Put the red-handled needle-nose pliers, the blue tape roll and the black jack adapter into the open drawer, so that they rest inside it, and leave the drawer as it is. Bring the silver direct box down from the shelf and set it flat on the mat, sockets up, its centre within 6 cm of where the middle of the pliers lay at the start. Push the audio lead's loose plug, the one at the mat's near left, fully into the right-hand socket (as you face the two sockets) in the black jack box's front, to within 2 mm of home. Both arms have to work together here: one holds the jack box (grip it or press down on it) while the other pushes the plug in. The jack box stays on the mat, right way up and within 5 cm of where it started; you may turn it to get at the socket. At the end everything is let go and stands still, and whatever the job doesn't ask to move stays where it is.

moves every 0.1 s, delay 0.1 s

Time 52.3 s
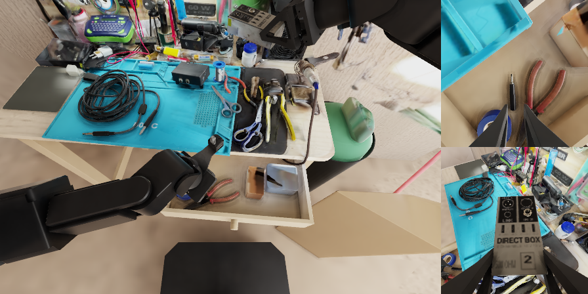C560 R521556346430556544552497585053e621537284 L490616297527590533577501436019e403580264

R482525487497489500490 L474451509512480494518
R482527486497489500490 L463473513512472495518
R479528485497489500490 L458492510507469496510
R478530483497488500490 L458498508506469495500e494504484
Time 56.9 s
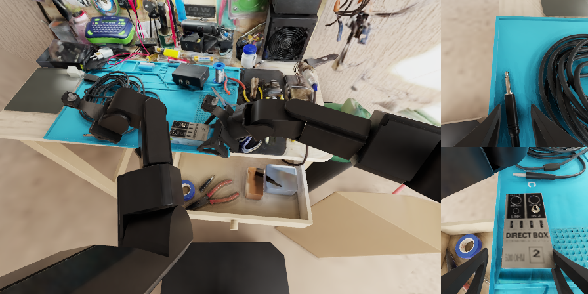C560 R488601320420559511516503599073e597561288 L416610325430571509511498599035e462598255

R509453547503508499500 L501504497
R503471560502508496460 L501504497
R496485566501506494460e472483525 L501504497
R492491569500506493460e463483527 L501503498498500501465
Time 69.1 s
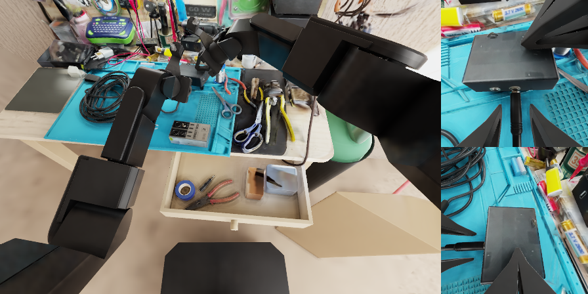C560 R481598378435571527536498593000e558540308 L473605363523572565594500466035e432592261

R505523490496500497500
R505523490496500497500
R505523490496500497500
R505519492496500497500
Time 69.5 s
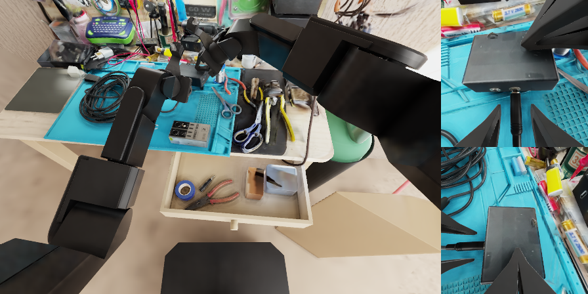C560 R481598377435571527536498593000e558540308 L473605363523572565594500466035e432592261

R504514493497500497500
R504507497497501497500 L499496499
R501498499497500498500 L499491498
R501490500 L498477496
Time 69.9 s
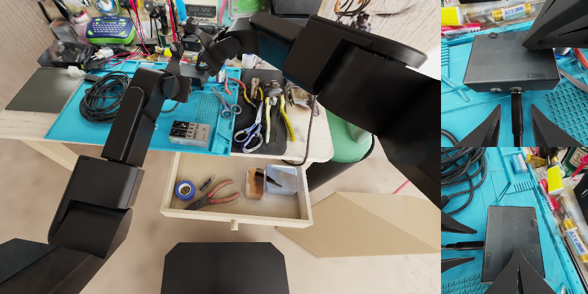C560 R481598377437573525535498594000e558539309 L472605362523574564594501466035e432592262

R502482502 L497464495
R506474495 L496453493504500499500
R511466490 L494449490504500499500
R511471488 L495457491504500499500
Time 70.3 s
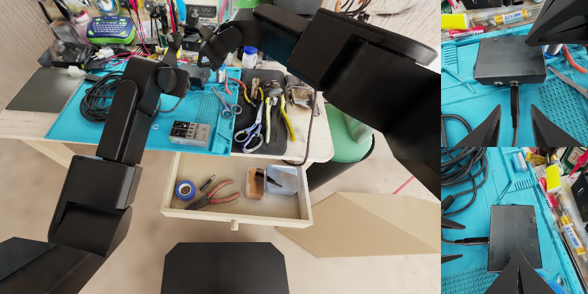C560 R485590376439575524536500593000e562538309 L472594358523575562594499466035e432592262

R505480487 L493465494505500500500
R497490489 L494479497503500500500
R493496492 L493487500e489495502
R495500495 L494492501e490495502
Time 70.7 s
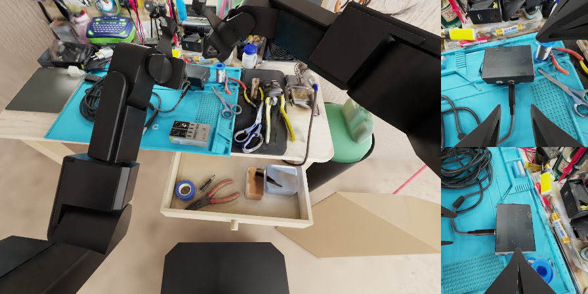C560 R487585374438574525535498593000e570538308 L472587356524573564594498466035e432591263

R497501496 L493493501502500502500
R497501496 L497493500
R496501496 L498493500
R497501497 L498494500
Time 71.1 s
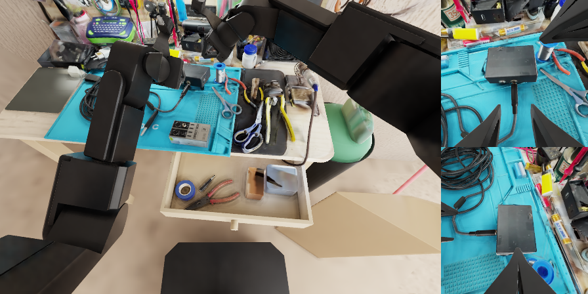C560 R487584374438574524535499594000e570538308 L471586356523573564594499466035e430591263

R498501498 L498496500
R499501498 L499498500
R500501498
R500502498
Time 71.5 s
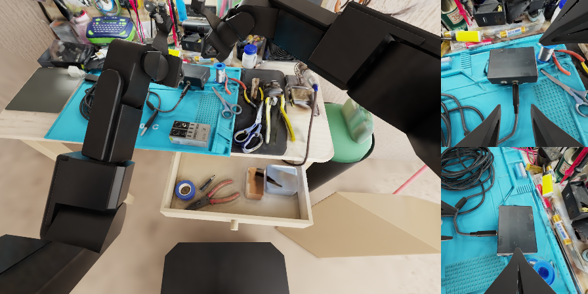C560 R487584373437574524535499594000e570538308 L470586356523573565594500466035e430591263

R499502499
hold
hold
R502500501
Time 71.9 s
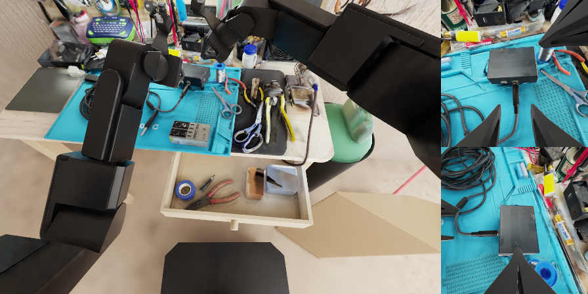C560 R487585373437574524535499594000e570539308 L470586356523573565594500466035e430591263

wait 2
R500500500500500500540
R500499500500500500540
R501500500500500500540
R500500500500500500521
R500500500500500500508
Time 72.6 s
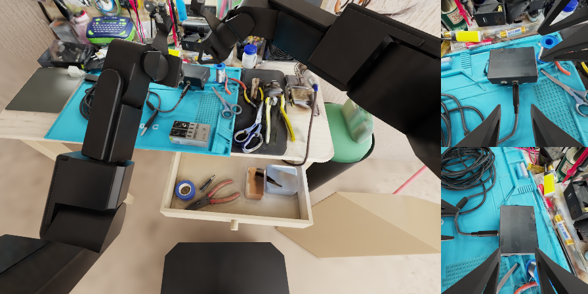C560 R487585373437574524535499594047e570539308 L470586356523573565594500466035e430591263

hold
hold
hold
hold
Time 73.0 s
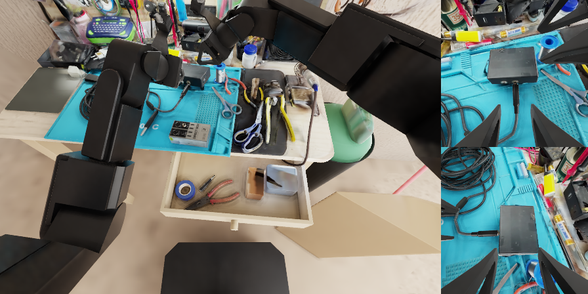C560 R487585373437574524535499594049e570539308 L470586356523573565594500466035e430591263

hold
hold
hold
hold
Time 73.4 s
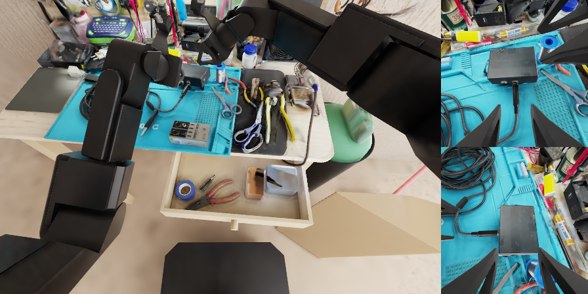C560 R487585373437574524535499594049e570539308 L470586356523573565594500466035e430591263

hold
hold
hold
hold
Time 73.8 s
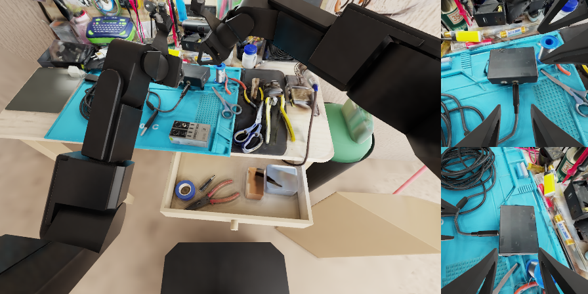C560 R487585373437574524535499594049e570539308 L470586356523573565594500466035e430591263

hold
hold
hold
hold
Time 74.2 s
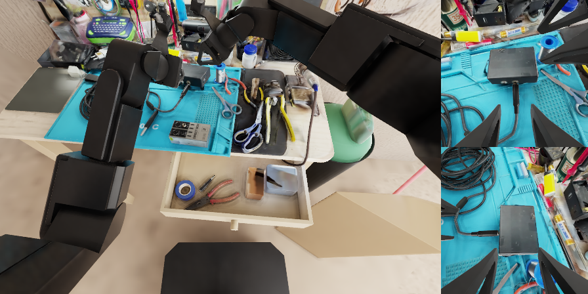C560 R487585373437574524535499594049e570539308 L470586356523573565594500466035e430591263

done
